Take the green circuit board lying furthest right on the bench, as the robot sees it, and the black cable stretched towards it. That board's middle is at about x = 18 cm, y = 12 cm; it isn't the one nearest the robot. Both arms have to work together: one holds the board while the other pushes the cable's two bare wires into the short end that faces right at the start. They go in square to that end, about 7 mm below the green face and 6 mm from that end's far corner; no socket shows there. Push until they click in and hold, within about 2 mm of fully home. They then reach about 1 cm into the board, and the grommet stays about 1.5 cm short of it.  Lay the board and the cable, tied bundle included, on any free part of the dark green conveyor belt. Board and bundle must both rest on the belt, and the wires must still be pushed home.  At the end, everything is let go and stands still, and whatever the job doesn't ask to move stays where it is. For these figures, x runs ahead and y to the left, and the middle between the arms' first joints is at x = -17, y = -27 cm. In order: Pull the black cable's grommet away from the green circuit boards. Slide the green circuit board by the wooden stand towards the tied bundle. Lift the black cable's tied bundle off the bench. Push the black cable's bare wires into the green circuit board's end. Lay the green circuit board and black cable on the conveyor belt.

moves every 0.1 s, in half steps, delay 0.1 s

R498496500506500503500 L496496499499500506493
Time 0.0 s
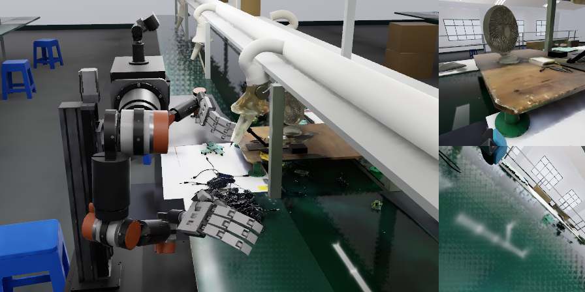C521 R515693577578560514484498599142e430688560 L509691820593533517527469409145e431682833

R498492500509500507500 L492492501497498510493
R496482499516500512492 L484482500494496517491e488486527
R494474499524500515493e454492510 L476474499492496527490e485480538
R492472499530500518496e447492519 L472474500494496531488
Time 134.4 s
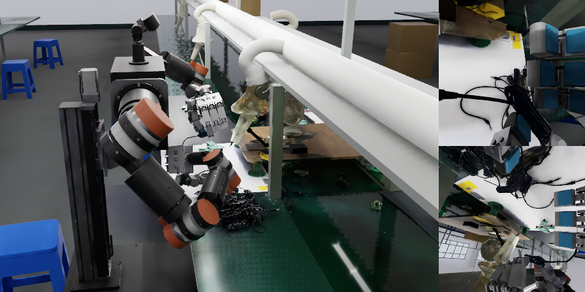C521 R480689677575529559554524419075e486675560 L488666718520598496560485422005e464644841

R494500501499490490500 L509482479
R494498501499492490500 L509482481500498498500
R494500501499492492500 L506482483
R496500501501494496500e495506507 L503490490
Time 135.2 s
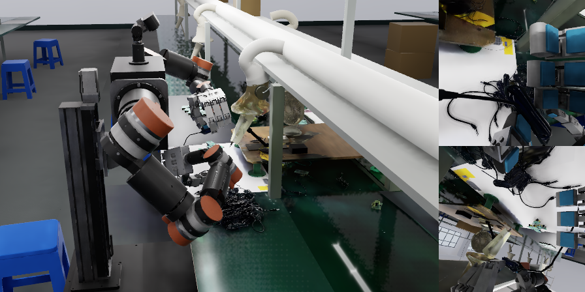C521 R478689677572521566564516425080e488674562 L491660712522597496562483423005e471638836

R496500501501494494500 L506490489500498498500
R494500499499494494500 L505492491
R496500499499494494500 L503492492
R496498501501494496500 L503492492
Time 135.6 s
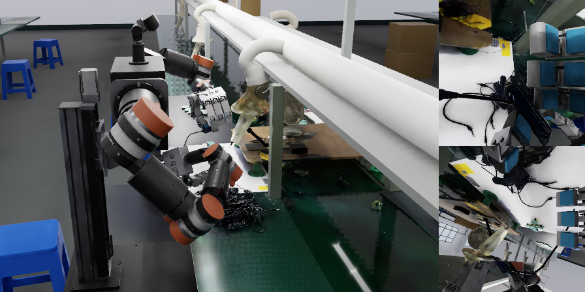C521 R477689678570519568567513427080e489673563 L491658709523597496563482424005e473635834

R496500501501496496500e493506507 L503494492
R496500499501496496500e493508507 L503494492e503504492
L503496494
R496500501501494496500 L507496495
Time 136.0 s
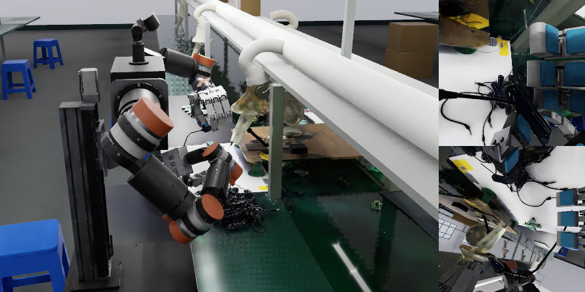C521 R477689678569517570569511429080e489674564 L491657708522597496563483424005e474634833

R496500501499492494500 L501496496500498498500
R496500499499494494500 L503496496
R496500499501496494500 L503496496
R496500501501494496500 L501496496
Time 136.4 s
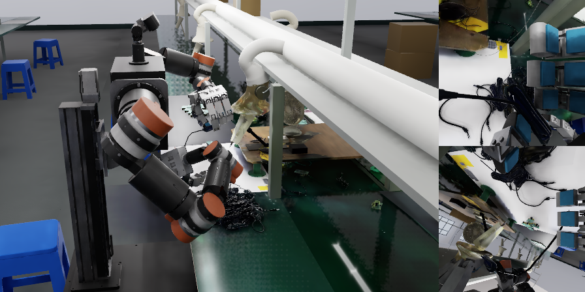C521 R476689678567515572572508431081e490673565 L493656707524597496563482425005e475633832

R496500501501494496500 L501496496e501506496
R496498499501496496500 L503498496e501508496
R496498499499496496500 L506496497
R496500499499494494500e495506509 L501498496
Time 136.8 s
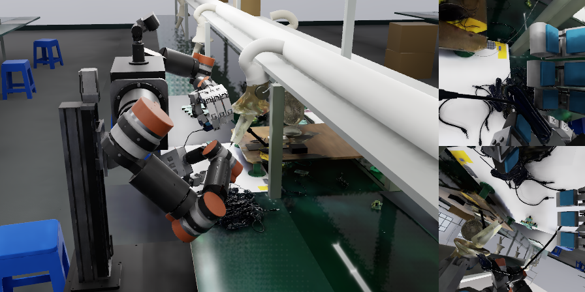C521 R476689678566513574574506433081e491672565 L493656706524597496563482425005e475633831

R496500501501494494500e493508509 L503498496
R496498501501496496500 L503496496
hold
R496500501501494496500
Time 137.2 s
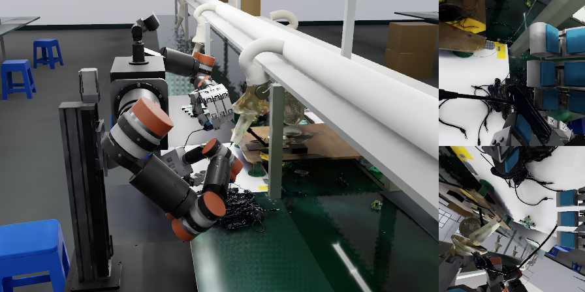C521 R475689678565511576576503435081e491673567 L493655706524597496563482425005e476633830

R494500501501492494500
R494500499499492494500
hold
hold
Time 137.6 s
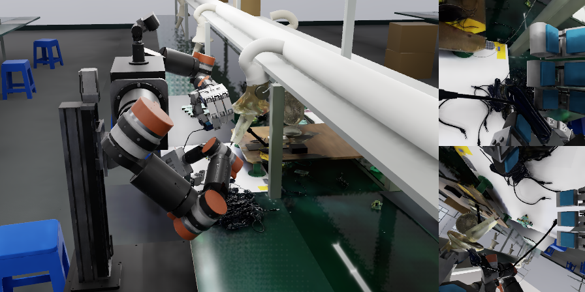C521 R475689678562509578578500438081e492672568 L493655705524597496563482425005e476632830

hold
hold
hold
hold
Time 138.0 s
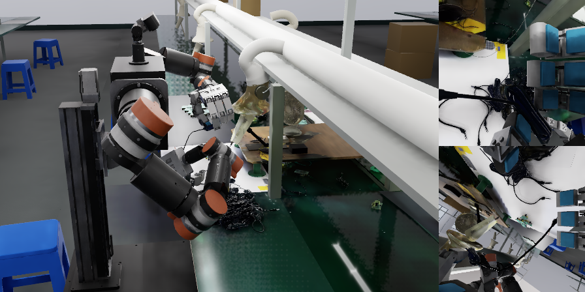C521 R474689678561509578579500438081e492672568 L493655705524597496563482425005e476632830

hold
R495502505 L501502496
R493506509 L501504492
R488510514 L502506488
R483512518 L504508486
R484510516 L504506486
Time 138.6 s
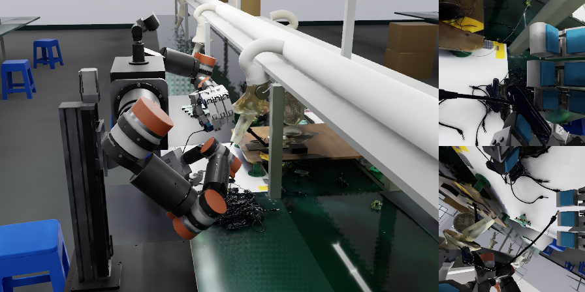C521 R473691681561509579579500438081e491672570 L494656704524597496563482425005e477633829

R491506509 L501504492
R491506509 L501504494e499516494
R488508513 L501504492e499516492
R488508513 L505502491
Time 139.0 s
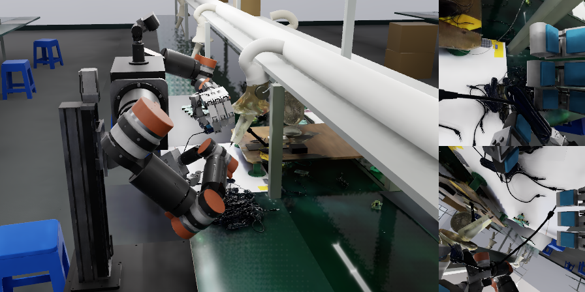C521 R470692683561509579579500439081e490673572 L494657702524597496563482424005e477635826

R490506511 L503504492
R491506509 L501504492
R493506507 L501502494
R493506507
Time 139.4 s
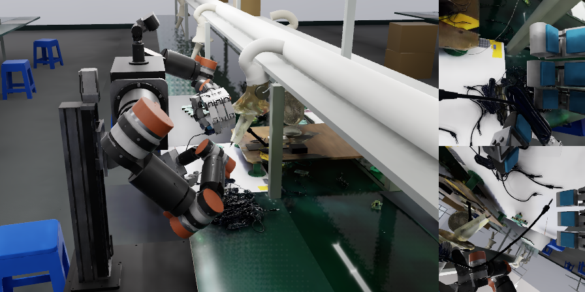C521 R468694685561509579579500439081e489674574 L494658700524597496563482425005e478636825

R493504507 L500502498
R493504507
R495504505 L500500498
R495504505 L500500498
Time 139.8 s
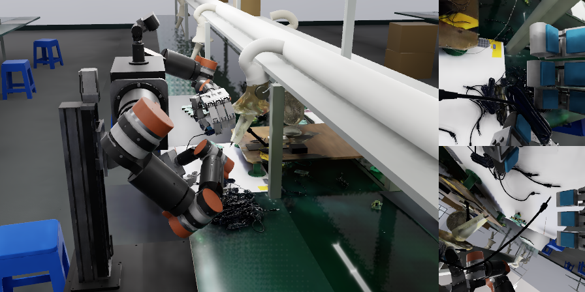C521 R467694687561509579579500439081e489674575 L494658700524597496563482425005e478636824

R495504505 L500502498e496516497
R495504503 Le494518497
R495502503 L502500498
R495502503
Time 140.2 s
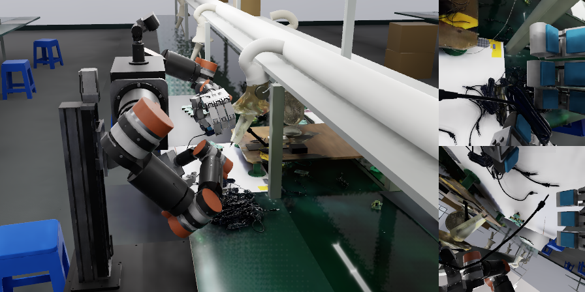C521 R466695688561509579579500439081e488675576 L495658699524597496563482425005e477638824

R497502504
R497502504 L502500498
R498502502
R498502502
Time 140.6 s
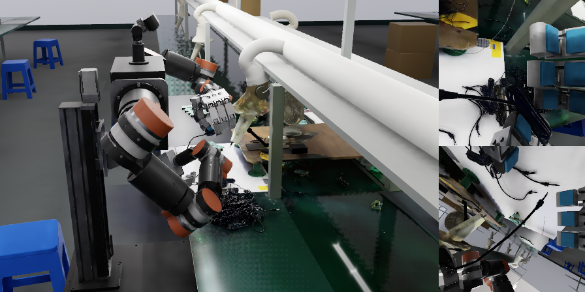C521 R465695688561509579579500439081e488675577 L495658699524597496563482425005e477639823

R497502504
R495502503 Le496514499
R495504503 Le494516499
R497504504
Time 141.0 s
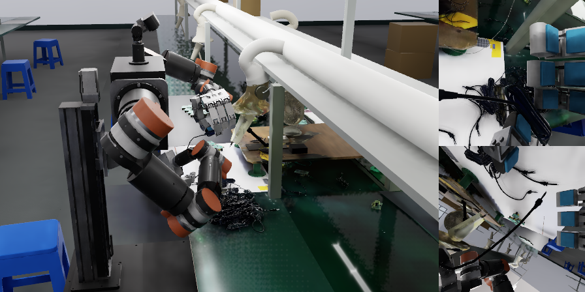C521 R465696689561509579579500439081e487675577 L495658699524597496563482425005e477640823

R498502502
R498502502
hold
hold
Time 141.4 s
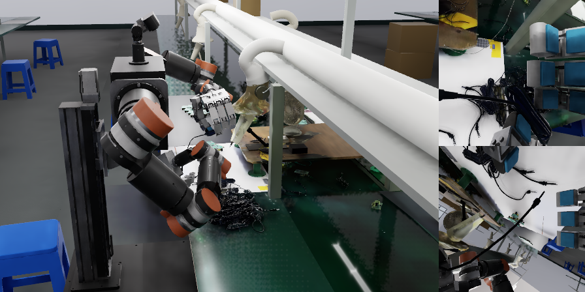C521 R464696689561509579579500439081e487675578 L495658699524597496563482425005e477640823

hold
hold
hold
R499500508502500500500
R498502514
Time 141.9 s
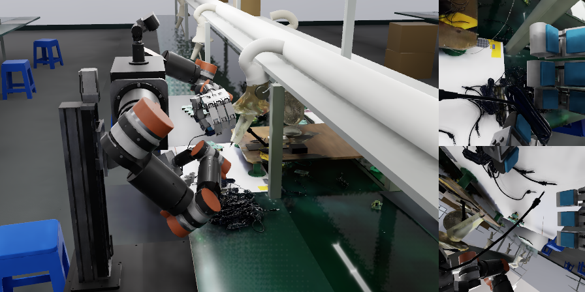C521 R464696690561509579579500439081e487675578 L495658699524597496563482425005e477641823

R498504518500502500494
R497502520500502500494
R497502520
R500502518
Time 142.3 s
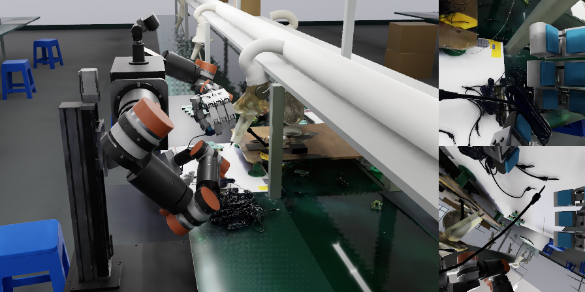C521 R464697693562509578578500438074e486675581 L495658699524597496563482425005e477641823

R499500510e513490508
R499500510500500498491e513488506
R499504510500500498491
R496502512
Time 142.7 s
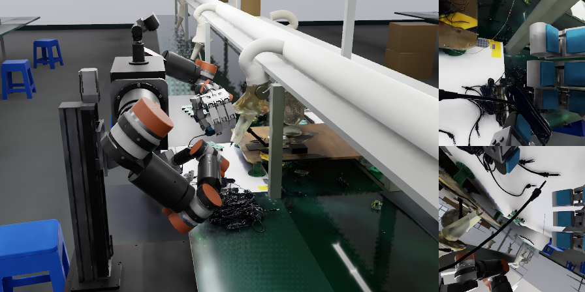C521 R464697696562508578578500438067e488674583 L495658699524597496563482425005e477641823

R498502512
R498502512
R499502510
R499500508e511488506
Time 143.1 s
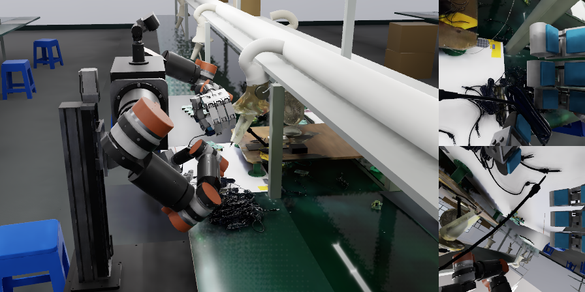C521 R463698699562508578578500438064e488674585 L495658699524597496563482425005e477641823

R497500506500500500490e513488506
R497502504500500500490
R495500505
R495500505
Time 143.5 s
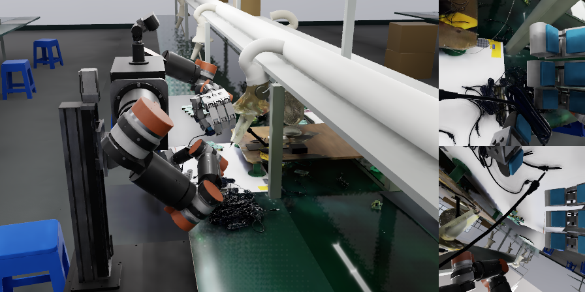C521 R463698700562508578578500438052e489672586 L495658699524597496563482425005e477641823

R497500504
R497502504
R497502504e511490506
R497500504e513488506
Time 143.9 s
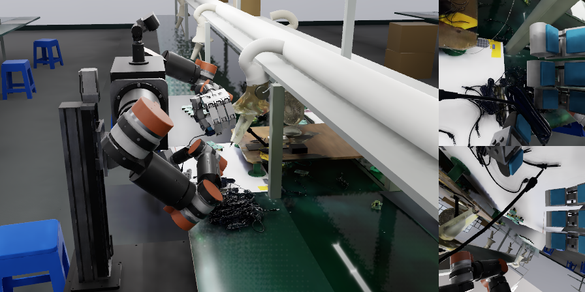C521 R462698701562508578578501438053e489672587 L495658699524597496563482425005e477641823

R499500504
R497500504
R497500504500500500496
R497500504
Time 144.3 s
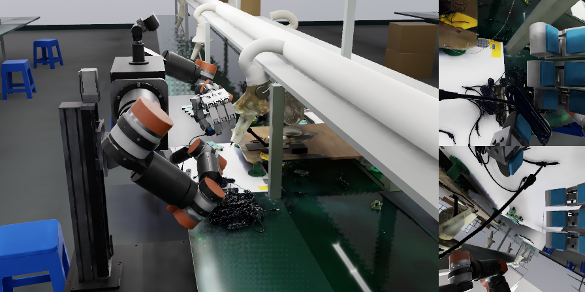C521 R462698702562508578578501438053e490671588 L495658699524597496563482425005e477641823

R497500504
R497502504
R498502502e510490503
R498500502e510490503
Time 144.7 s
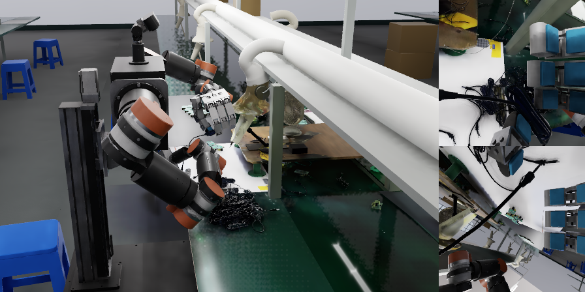C521 R461698703562508578578501438050e490671589 L495658699524597496563482425005e477641823

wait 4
R500500498
hold
R502500498498498500486
R503498496498498500486
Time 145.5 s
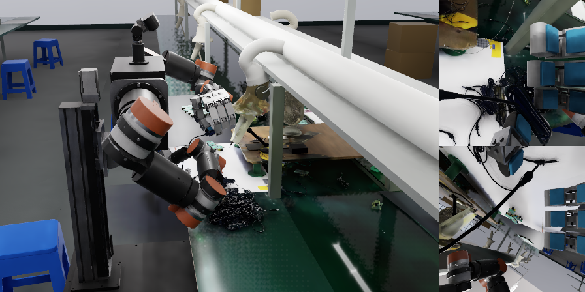C521 R461698703562508578578500438042e491670589 L495658699524597496563482425005e477641823

R503498496498500500493
R502500498498500500491
R500500500500500500486
R500500500500500500491
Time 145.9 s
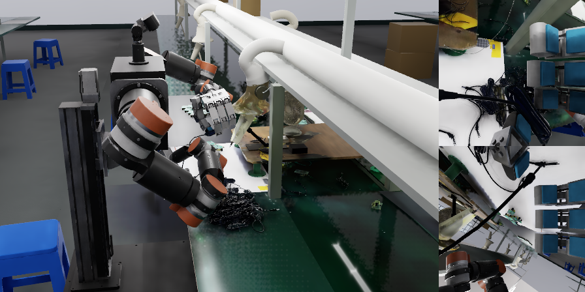C521 R461698702562509578579499438021e492669589 L495658699524597496563482425005e477641823

Re508494499
hold
hold
hold
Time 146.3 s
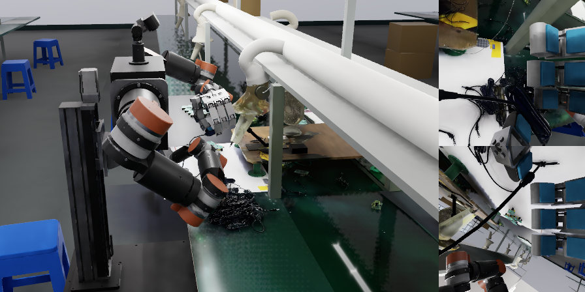C521 R461698702562509578579499438012e493668589 L495658699524597496563482425005e477641823

hold
R500500500500500500494
R500500500500500500494
hold
R500500500500500500506
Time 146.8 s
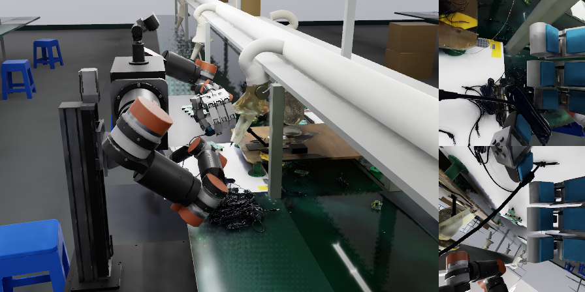C521 R461698702562509578579499438003e493668589 L495658699524597496563482425005e477641823

hold
hold
hold
hold
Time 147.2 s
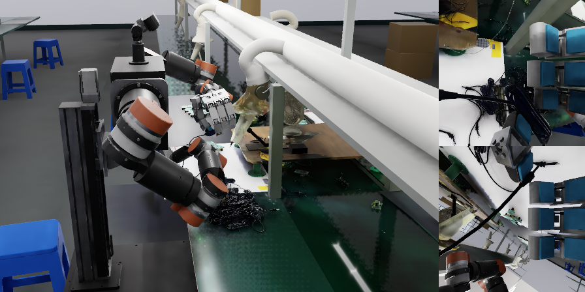C521 R461698702562509578579499438006e493668589 L495658699524597496563482425005e477641823

R500500500500500500496
hold
hold
hold
hold
